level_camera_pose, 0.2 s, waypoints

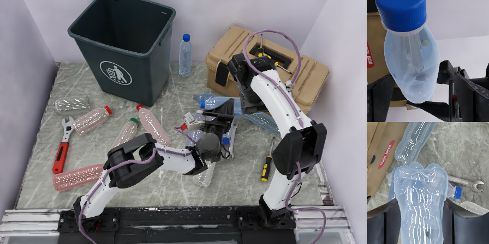R 262 754 528, 50 84 20, -1 24 -97, 47. L 175 743 513, 14 -12 98, -2 -99 -12, 81. Camera 957, 2 85 52, 100 -3 0
R566688382550584520499524403047 L544686378514488598498401488081

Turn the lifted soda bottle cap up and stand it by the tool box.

R566688382550584520499524403004 L545688382516489598499401489082
